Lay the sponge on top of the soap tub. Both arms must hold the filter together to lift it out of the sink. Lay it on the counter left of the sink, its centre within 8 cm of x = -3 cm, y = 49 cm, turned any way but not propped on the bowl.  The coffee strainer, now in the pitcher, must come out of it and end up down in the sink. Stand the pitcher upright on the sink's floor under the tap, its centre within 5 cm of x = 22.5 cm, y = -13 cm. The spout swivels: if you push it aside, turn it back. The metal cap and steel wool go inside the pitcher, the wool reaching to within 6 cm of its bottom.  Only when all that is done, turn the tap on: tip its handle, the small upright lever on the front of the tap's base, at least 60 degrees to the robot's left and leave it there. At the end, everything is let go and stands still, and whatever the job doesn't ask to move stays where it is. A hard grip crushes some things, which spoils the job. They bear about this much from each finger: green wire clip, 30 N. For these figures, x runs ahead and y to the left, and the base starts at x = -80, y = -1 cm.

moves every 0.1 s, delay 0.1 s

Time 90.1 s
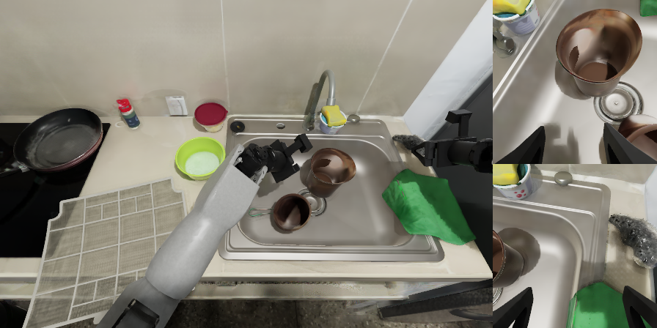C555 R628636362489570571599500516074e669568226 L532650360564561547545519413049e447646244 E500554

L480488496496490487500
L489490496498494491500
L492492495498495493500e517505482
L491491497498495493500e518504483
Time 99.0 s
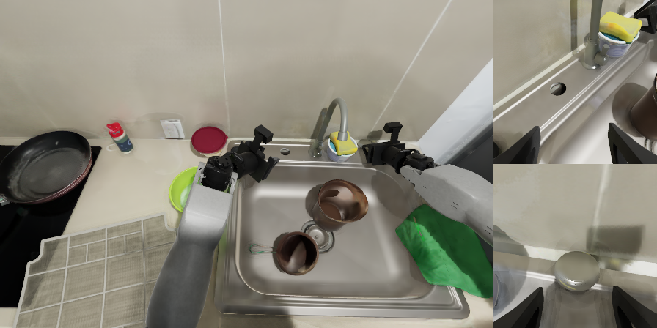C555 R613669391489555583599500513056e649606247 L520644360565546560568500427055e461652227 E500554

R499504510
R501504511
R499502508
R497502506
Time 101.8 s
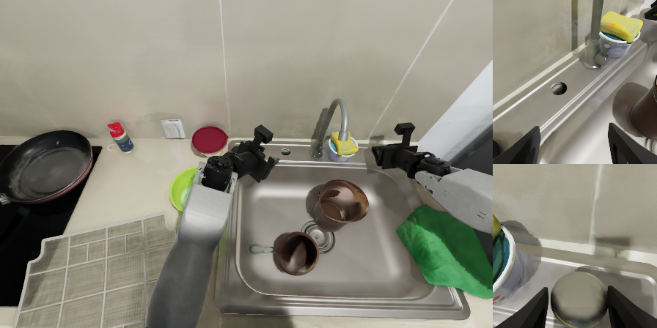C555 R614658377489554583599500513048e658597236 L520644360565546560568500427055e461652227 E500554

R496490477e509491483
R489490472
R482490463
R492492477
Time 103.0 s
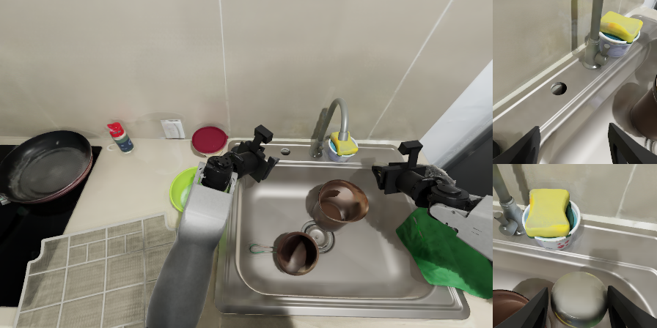C555 R597646350486555582598498518048e667583223 L520644360565546560568500427055e461652227 E500554

R491498487496492495500
R491498490495488492500
R490496492494485490500
R491494497495485490500
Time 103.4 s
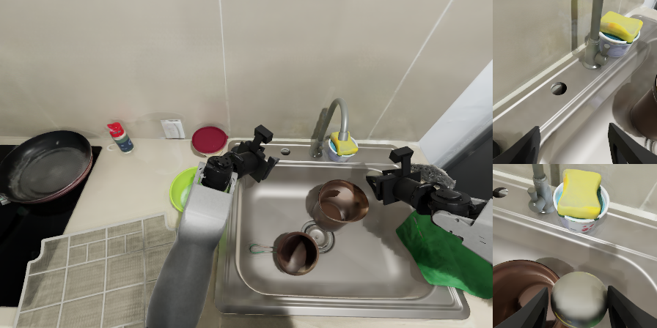C555 R592647343480564574594491533048e668580223 L520644360565546560568500427055e461652227 E500554

R492494500495485491500
R493496500495486491500
R492497498495486491500
R492497499495485491500
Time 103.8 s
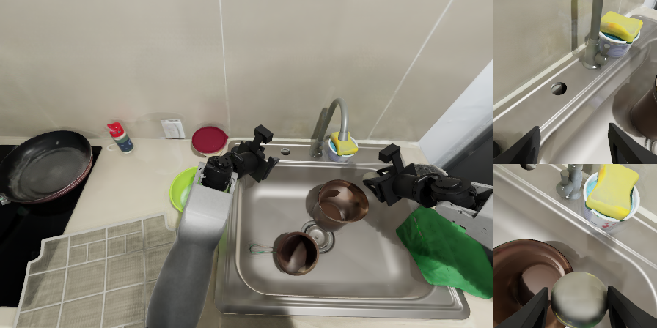C555 R589647342474573563582483554048e668579226 L520644360565546560568500427055e461652227 E500554

R491496500495485491500
R492496501495486490500
R491496501495486491500
R490495501495485491500
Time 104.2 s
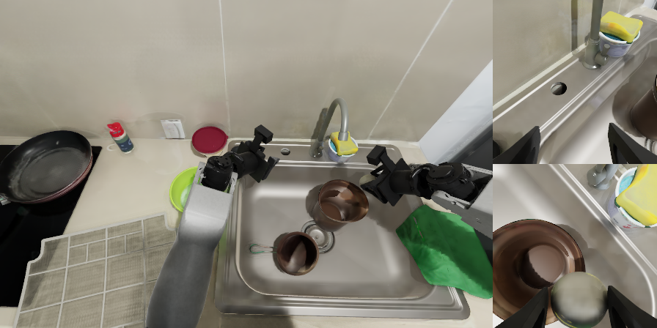C555 R585648340472582549565479573048e667580230 L520644360565546560568500427055e461652227 E500554

R491495502495485491500
R491494503496486491500
R491493503496486491500
R491493502495485491500
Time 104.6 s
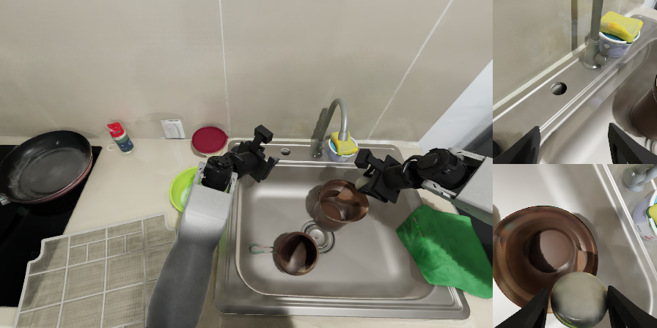C555 R582648338474590535544479587048e665581237 L520644360565546560568500427055e461652227 E500554

R491493503496485491500
R491492505496486491500
R490493503496486492500
R489492504496485492500
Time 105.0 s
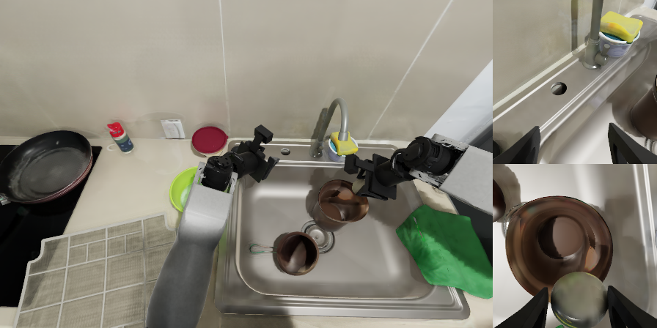C555 R579649336481596520522484596048e662580246 L520644360565546560568500427055e461652227 E500554

R490493503496484491500
R489493504496485491500
R490501505497488493500
R492509506498490495500
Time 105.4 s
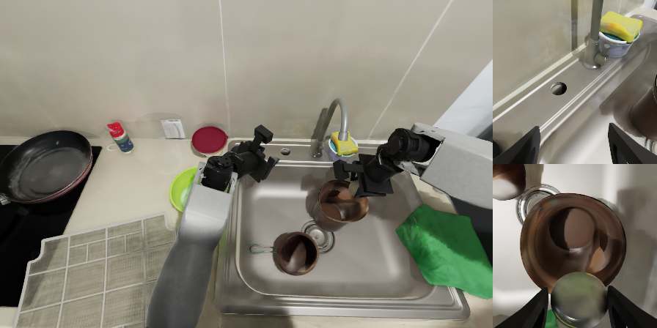C555 R576649335490599509499490600048e659580254 L520644360565546560568500427055e461652227 E500554

R495514503498493496500
R497510500498496498500
R497506502
R499505503
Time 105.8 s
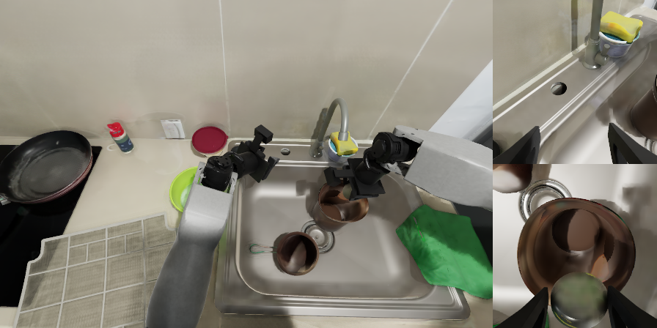C555 R574655335492600506492494599048e656581258 L520644360565546560568500427055e461652227 E500554

R501507503
R501507501
R499508500
R499508500
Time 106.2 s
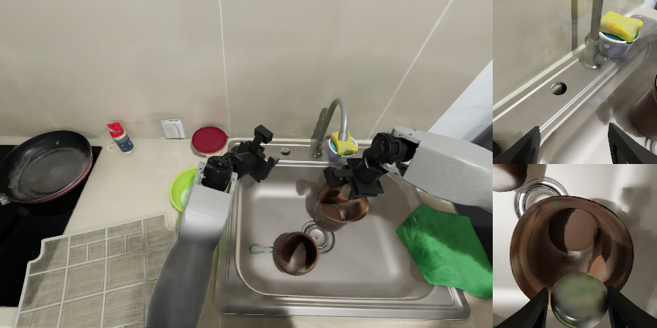C555 R575657336492599507493493599048e656582259 L520644360565546560568500427055e461652227 E500554

R499507501
R500504500
hold
hold
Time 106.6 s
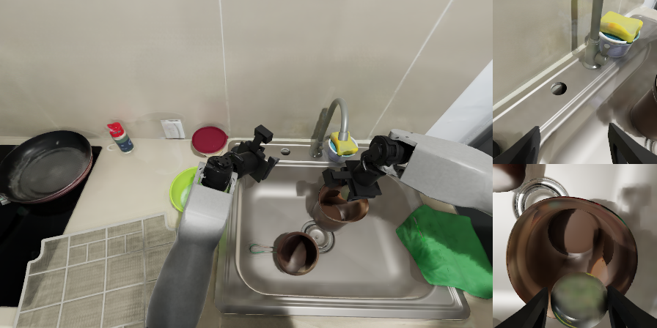C555 R575658336492600506493493599048e655583259 L520644360565546560568500427055e461652227 E500554

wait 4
R499508500
R498517500
R497529498
R497536496
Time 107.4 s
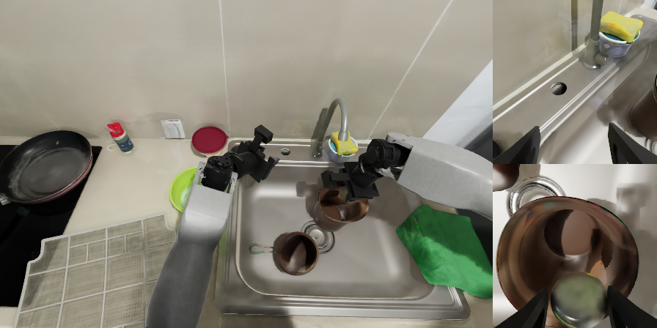C555 R575664337492599508492492599048e654585259 L520644360565546560568500427055e461652227 E500554

R498525497
R499523498
R499524502
R500517503
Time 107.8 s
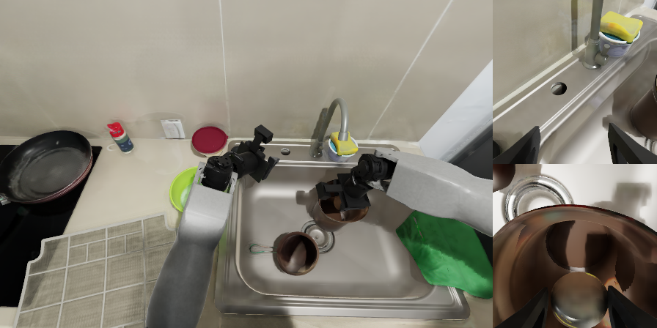C555 R575675337493599507492492599048e652589259 L520644360565546560568500427055e461652227 E500554

R499516499
R499515500
R500516501
R500514500e494510499
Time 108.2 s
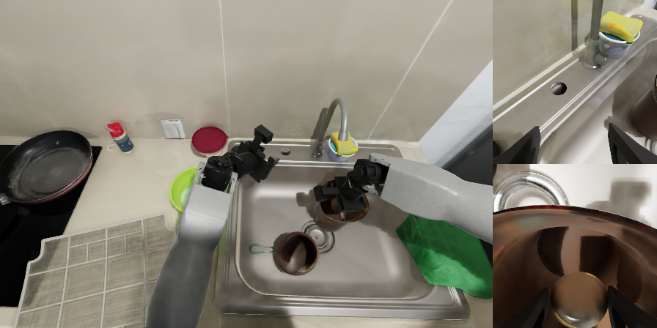C555 R575682337493599507492492599048e650592260 L520644360565546560568500427055e461652227 E500554

R499507499e496508498
R499506499
R500506499
R500505502
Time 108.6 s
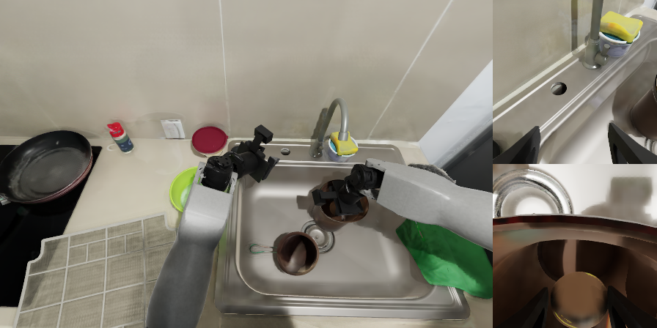C555 R575686337493600506492493599048e649595259 L520644360565546560568500427055e461652227 E500554

R500505501
R500506500
R499506500
R499503501
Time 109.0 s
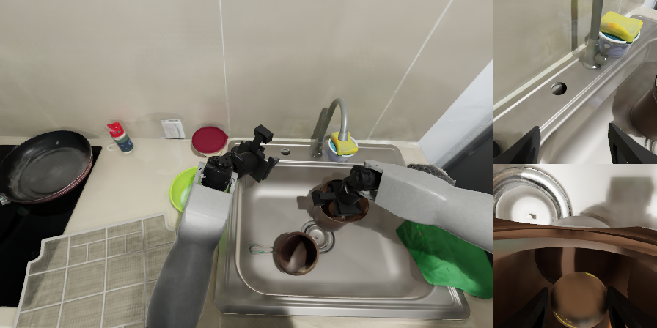C555 R575688337493600507492493599048e648596259 L520644360565546560568500427055e461652227 E500554

hold
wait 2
R501498501
hold
R501499500500499499514
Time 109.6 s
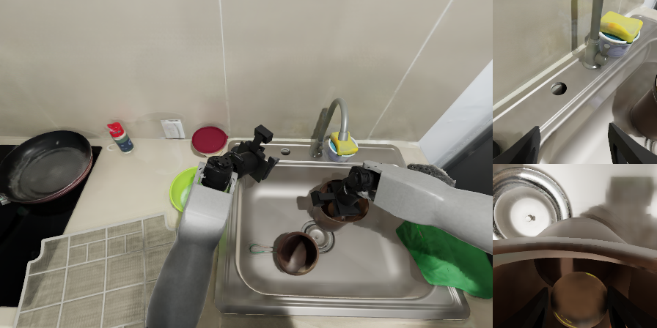C555 R574689337492600506492493599048e648597259 L520644360565546560568500427055e461652227 E500554

R500499500500499499508
hold
R499498500
R500498500
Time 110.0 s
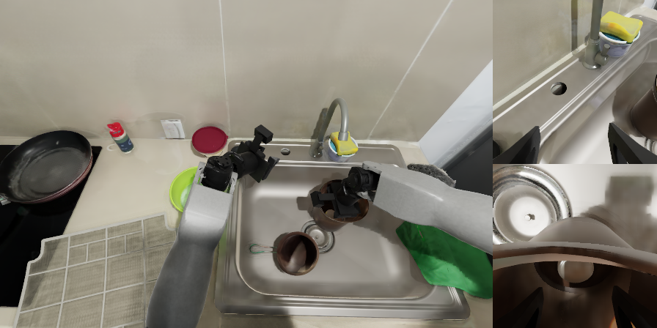C555 R574689337493600507492493599056e648597260 L520644360565546560568500427055e461652227 E500554

hold
hold
R500489499
R500478498
R498460499
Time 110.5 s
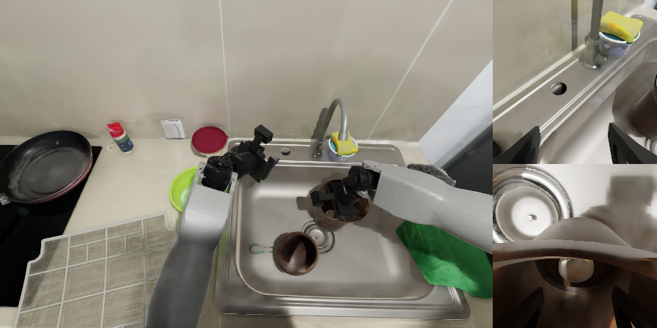C555 R573686336493600505491494599056e649594260 L520644360565546560568500427055e461652227 E500554

R501447500
R501439502
R501438502
R503440500502502501500
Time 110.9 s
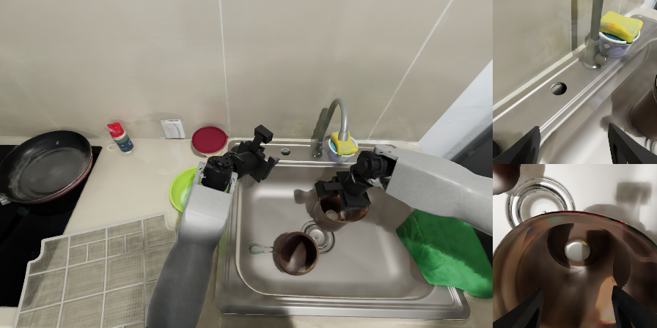C555 R573665335493600506491494599056e653587259 L520644360565546560568500427055e461652227 E500554

R505441500502503502500
R519459504503507505500e516486480
R530476509505511507500e518491470
R531495503503510505500
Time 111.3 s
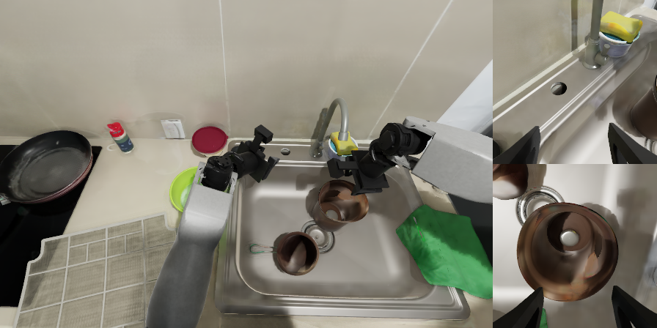C555 R577644340486598515500485599056e659580254 L520644360565546560568500427055e461652227 E500554

R533504496501509505500
R532498504503511508500
R527495506503509506500
R533496505503510505500
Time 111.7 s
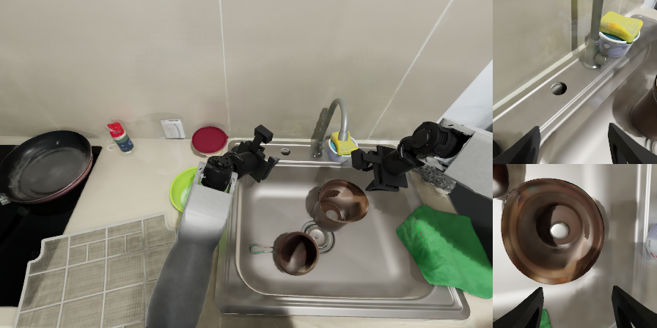C555 R589644340480596519514484598056e664577244 L520644360565546560568500427055e461652227 E500554

R534495506504512508500
R527499502503509506500
R533499503503510505500
R533496505504512508500
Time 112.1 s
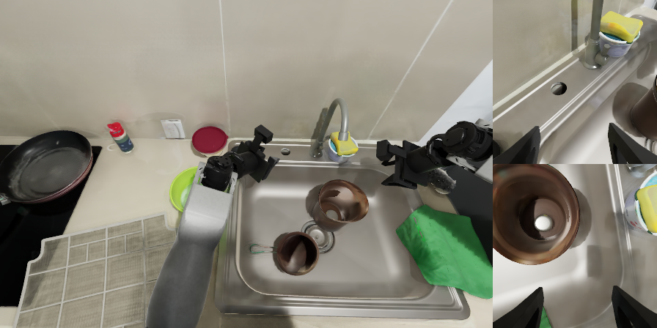C555 R599642343474592528530480593056e668573236 L520644360565546560568500427055e461652227 E500554

R526497503503509506500
R532500501503510505505
R534498503505512509505
R525500500503508506500
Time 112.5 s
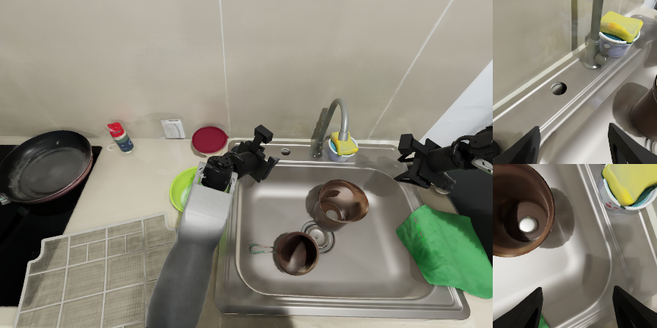C555 R608640346466586539545478586060e670568229 L520644360565546560568500427055e461652227 E500554

R531503498502509504506
R532500501504512508506
R537502498505514510507
R544504497505516509505
